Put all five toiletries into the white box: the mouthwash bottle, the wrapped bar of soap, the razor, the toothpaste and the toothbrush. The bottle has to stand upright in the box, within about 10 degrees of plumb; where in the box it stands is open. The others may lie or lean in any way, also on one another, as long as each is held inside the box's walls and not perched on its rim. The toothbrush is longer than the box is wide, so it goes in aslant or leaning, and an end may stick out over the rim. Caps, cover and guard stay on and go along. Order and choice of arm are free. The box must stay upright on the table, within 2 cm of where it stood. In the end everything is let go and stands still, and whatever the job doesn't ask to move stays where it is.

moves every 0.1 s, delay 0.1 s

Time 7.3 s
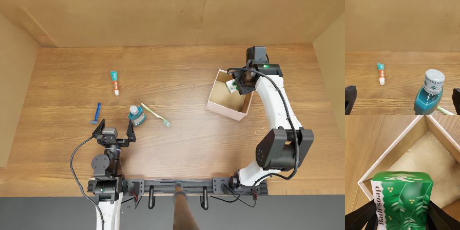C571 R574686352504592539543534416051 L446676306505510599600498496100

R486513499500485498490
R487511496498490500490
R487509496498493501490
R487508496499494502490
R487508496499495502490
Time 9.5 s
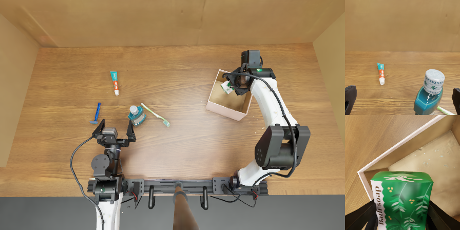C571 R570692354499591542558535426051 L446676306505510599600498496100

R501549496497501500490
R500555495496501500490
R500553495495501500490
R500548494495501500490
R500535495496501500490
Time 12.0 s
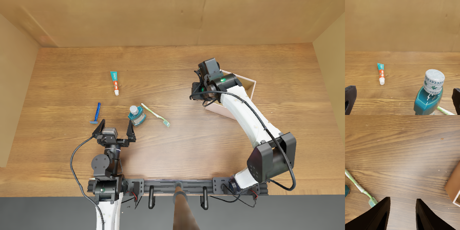C571 R523686336472591530596527509032 L446676306505510599600498496100

R426531470502460497500
R433543473501460496500
R440545477501461496500
R457541485501466497500
R468534492502471499500
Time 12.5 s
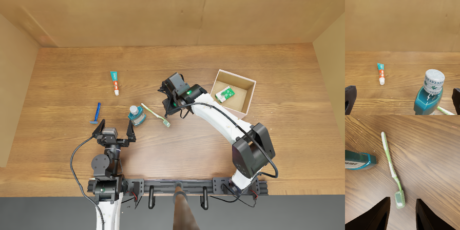C571 R495698325462591517579523557032 L446676306505510599600498496100

R480518499503481501500
R487506502502489501500
R491502501500494501500
R492501501500496501500
R492502502
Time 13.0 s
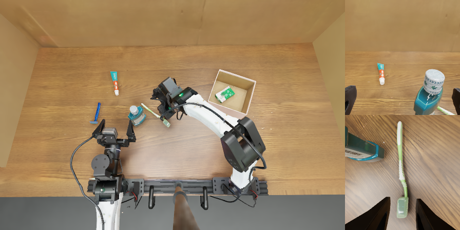C571 R490704324460591511567521572032 L446676306505510599600498496100

R493502502
R494502501
R497500501
R498499501
hold
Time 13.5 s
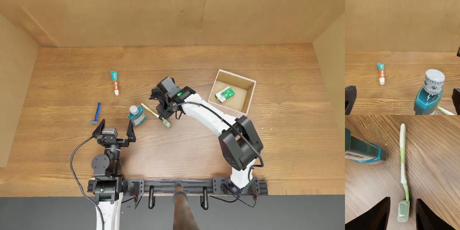C571 R489705324459590510565521573032 L446676306505510599600498496100

hold
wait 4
R495509502
R490518505
R482532508
R478539510
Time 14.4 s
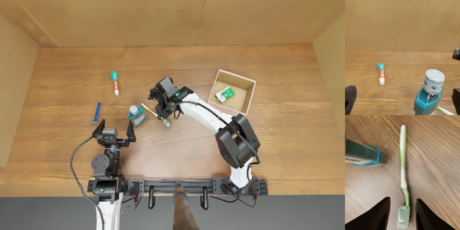C571 R486708326458590510564521574032 L446676306505510599600498496100

R480539509
R483535508
R488524507500503499500
R492517506500503500500
R496510505501503500500
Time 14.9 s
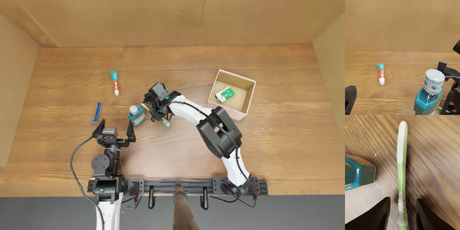C571 R479723328459591508563522574032 L446676306505510599600498496100

R500512502
R502513500
R504514499500502498500
R505513498499502497493
R506513496499502497493
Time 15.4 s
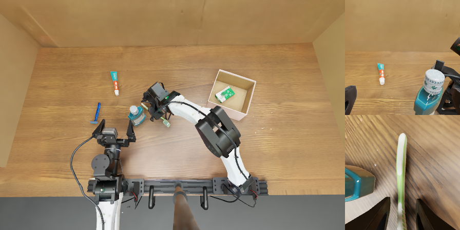C571 R477723330456589510563522574031 L446676306505510599600498496100

R507512496499502497494
R507512495498502497500
R508512494498502497476
R508512494498502497477
R508510494499502497492
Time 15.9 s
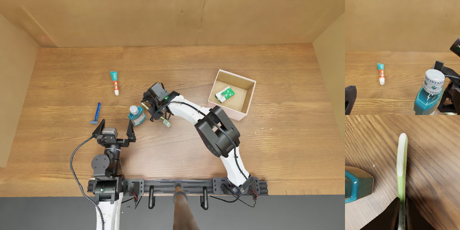C571 R477724330457590510564522574009 L446676306505510599600498496100

R508509494499502497492
R511498494499502497492
R513488494498502497492
R525470500497509496492
R534453508498516495492
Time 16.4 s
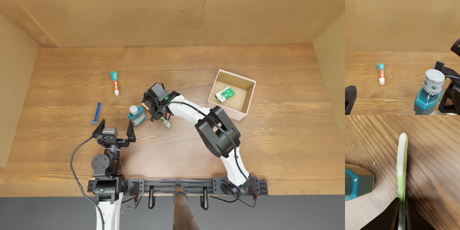C571 R478724328458591508565523573009 L446676306505510599600498496100

R546439524499528495492
R554428542503538496492
R560421554506546496492
R564421555506549495492
R566424552507550495492
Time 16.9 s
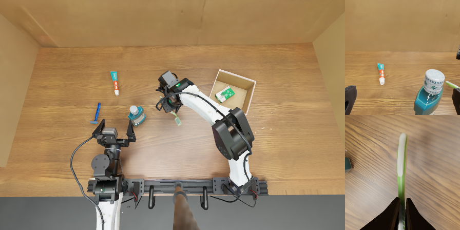C571 R499708333476597509589518542009 L446676306505510599600498496100

R568427550507551494492
R574436543508551494492
R578448538509551493492
R587471524507551492492
R592482516508551491492
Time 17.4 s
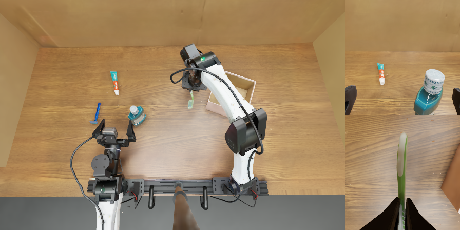C571 R526688347496598519598507481009 L446676306505510599600498496100

R597488507508551490492
R601490499508551489492
R593492498510549489492
R585497498511547488492
R563502497510540489492
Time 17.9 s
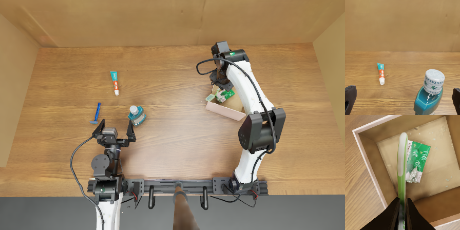C571 R560691349520597516569498427009 L446676306505510599600498496100

R546505496509534490492
R529500497507523492492
R520496497505515494492
R516494498504509495492
R515495498503506496492
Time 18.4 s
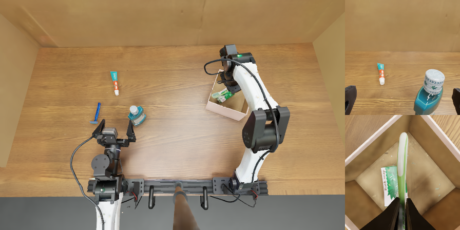C571 R571694349532594514543499410009 L446676306505510599600498496100

R514495498502504496492
R513495498501503496492
R511494499502503497492
R507494499
R504495499
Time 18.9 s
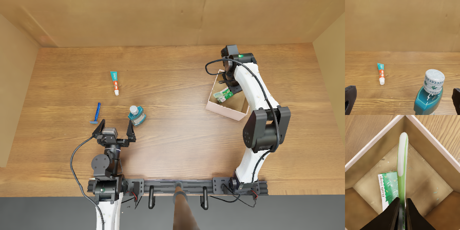C571 R574694349535593513539498408009 L446676306505510599600498496100

R501494500
R500494500
R500495500
R500496501
hold
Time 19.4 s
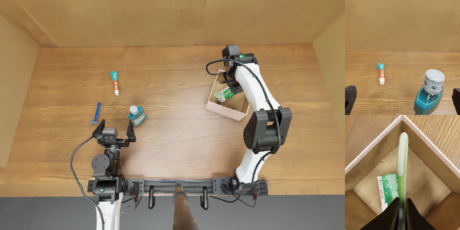C571 R575693349536592514538499408009 L446676306505510599600498496100

hold
hold
R499511499
R499522497
R500538494
R501547492
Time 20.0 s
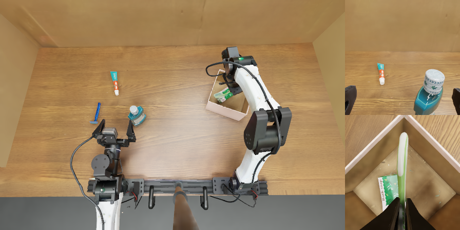C571 R575697349535592516538501408009 L446676306505510599600498496100

R501545493497500500492
R501542493496500500492
R501535496496500500492
R500533494495500500492
R500527494494500500492 L488490502494499499460
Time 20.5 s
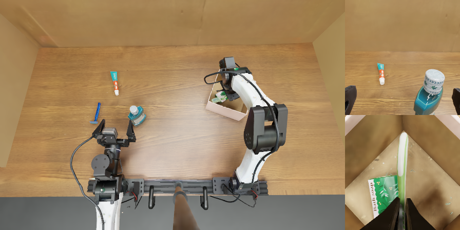C571 R575709349535592518538504408009 L446676306505510599600498496100

R500522494494500500492 L477480504488498499460
R500518497495500500514 L468468516481499498474
R500516500495500500514 L468460526478503497492
R498502499495500500511 L472470546474504497500
R497487499496500500500 L476478561474504498500
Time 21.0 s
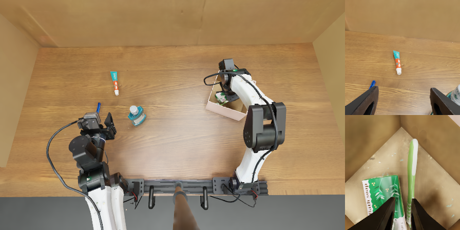C571 R575712348535592516538501407021 L432669312496537593599493507054

R504465502500500501500 L480493570473501499500
R511449504504499502500 L482503573473498500500
R530437502507498505500 L487520569473496502500
R545432502510496507500 L491531567473494502500
R559443499510494509500 L498546561471493501500
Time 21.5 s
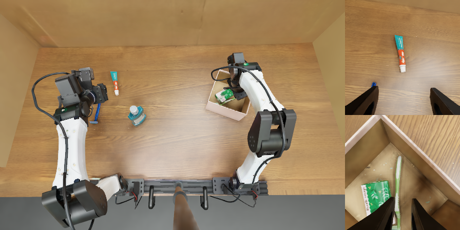C571 R583697345535593514535501406022 L425674341502575566599490509054

R563457495508491509500 L501554559471492501500
R565475493506489510500 L502556553473492501500
R565486494506487510500 L501556548474492501500
R554492499507487509500 L500546535479492501500
R543493503507486508500 L499539527484493501500
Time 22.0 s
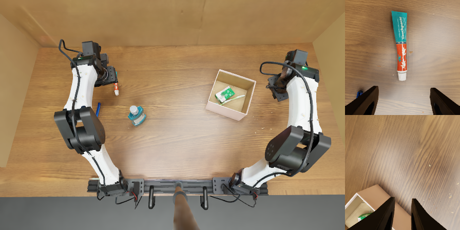C571 R616684337527594523533513406022 L427699362500597525598495518054

R519495510506487506500 L499520515491495502500
R503499514504489505500 L500508510497497502500
R493504514502491505500 L501500505
R494505514502494504500 L502500504
R495505513501495503500 L503503502
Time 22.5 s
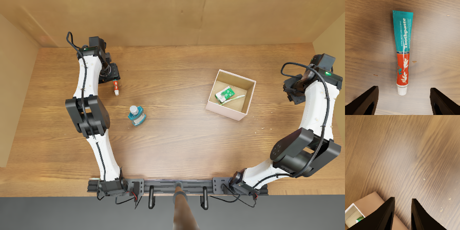C571 R625681336522593529539519410022 L426705367499599515597498523054

R496505512501496503500 L503505501
R496504509501496503500 L503505500
R496502506501497502500 L501504500
R498500505
R499499503
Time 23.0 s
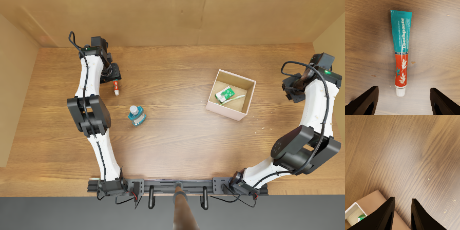C571 R624682338518593531542521411022 L427706367498599514597499523054

hold
hold
hold
L499513500
L498525500
L497542499499499500500
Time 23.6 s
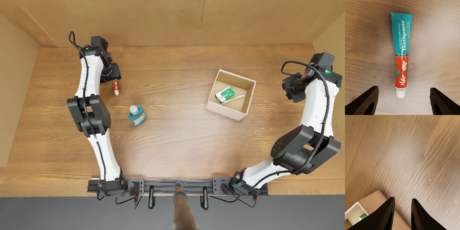C571 R624682339518593531542521412022 L426707368498599516597499523054

L496552495497499499500
L496547494497499499500
L496538493496499499500
L496524495498499500493
L496517497499499500493
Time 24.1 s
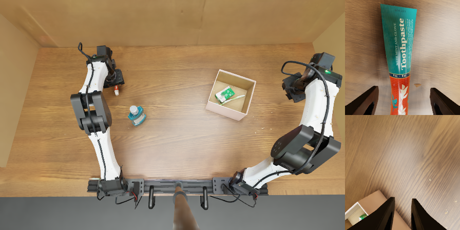C571 R624682339518593531542521412022 L426722370498599515597499523052

L496513496498499500491
L496511496498499500493
L495509497498499500491
L495506498499499500493
L495506499499499500463
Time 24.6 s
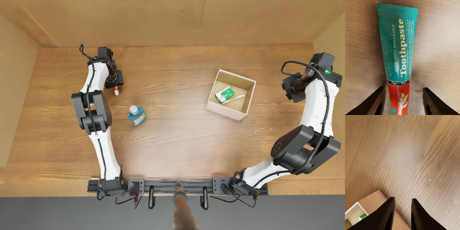C571 R624682339518593531542521412022 L426724370498599515597499524037

L495505500499499500465
L495505499499499500481
L495504498499499500482
L496493497499499500482
L496482497
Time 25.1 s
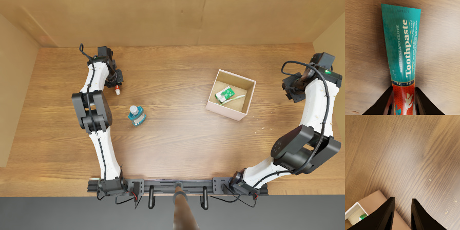C571 R624682339518593531542521412022 L426724370498599515597499524020

L504462500502504501490
L513446503506508501490
L528429503509516502490
L541410505514523503490
L549399508518527504490
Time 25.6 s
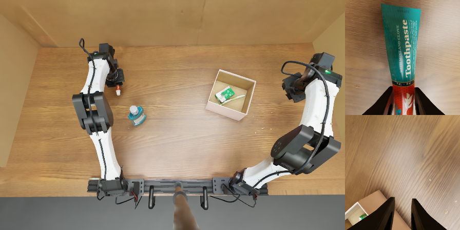C571 R624682339518593531542521412022 L432715366499600510599500516020

L552398506519529503490
L555412501517529503490
L557424497516529503490
L566444494514529503490
L573456492514529502490
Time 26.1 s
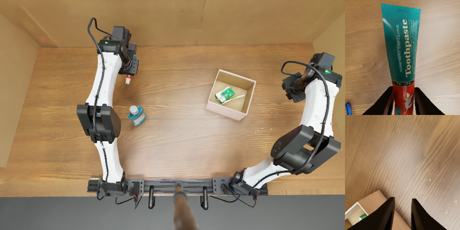C571 R624682339518593531542521412022 L456686367502596527598504481020

L579468490515529502490
L581477488514528502490
L580484485513527503490
L578486486513527503490
L577486485513526503490
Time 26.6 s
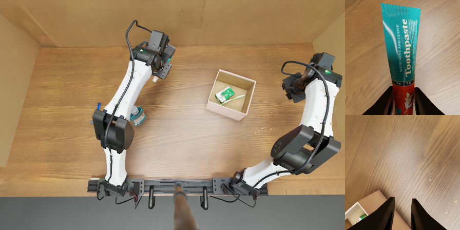C571 R624682339518593531542521412022 L492680364513591539584511447020

L577486487514526503490
L577491488514525503490
L578496491514525503490
L580501494513525503490
L580502494513525503490
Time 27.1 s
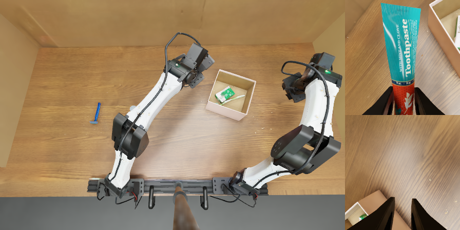C571 R624682339518593531542521412022 L528678357527584547561523424020

L582499494514525502490
L583496494515526501490
L575499495519525497490
L566506495521524495490
L542515494513521501490
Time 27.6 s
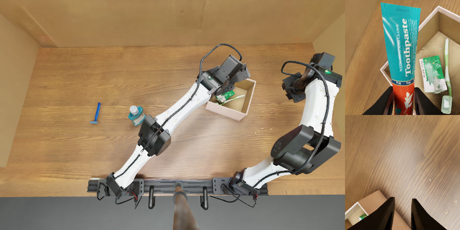C571 R624682339518593531542521412022 L564680355545572552536539415020

L522525492504518509490
L512518497501513508490
L508505500502509503490
L506491500503506499490
L505486500503505497490
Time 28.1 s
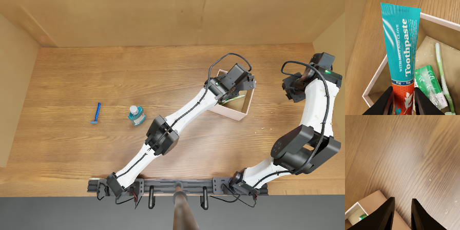C571 R624682339518593531542521412022 L571689353547574549520545413020

L505486500502504497490
L505486500502504497490
L503488500502503497490
L501494500
L499496499
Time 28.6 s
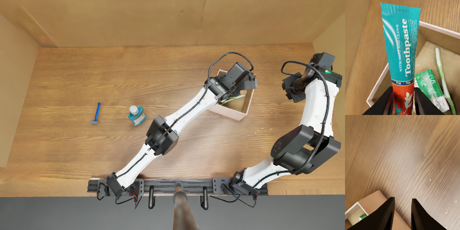C571 R624682339518593531542521412022 L573687353551571549518546413020

L497497499
L497497500
L497494501
L498491501
L499491500
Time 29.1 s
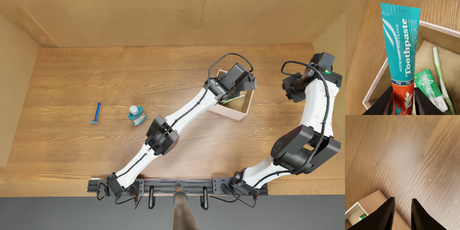C571 R624682339518593531542521412022 L573689352550572547517545413020

L500490500
L500493501
L500497501
hold
hold
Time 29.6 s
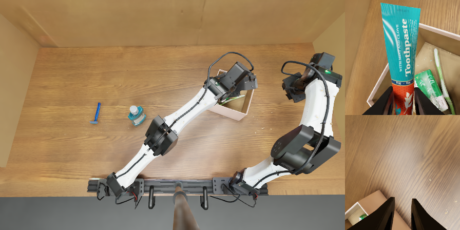C571 R624682339518593531542521412022 L573686352551571548517546413020

L500506502502499498490
L500511504504499496490
L495527501501499500490
L493539500497499504490
L494547499495499506490
L496551501495499506490
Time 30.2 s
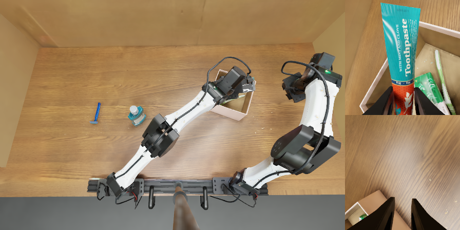C571 R624682339518593531542521412022 L573691353554568550519548414020

L496557500492499510490
L495565500489499514490
L496561501490499512490
L499547503495499506490
L499532503498499503490
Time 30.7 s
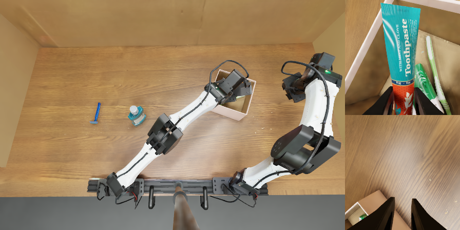C571 R624682339518593531542521412022 L573703352547576544515543411020

L499526502498499503490
L498527502497499504514
L499527503497499504514
L500514504500499501511
L498506502503499498500
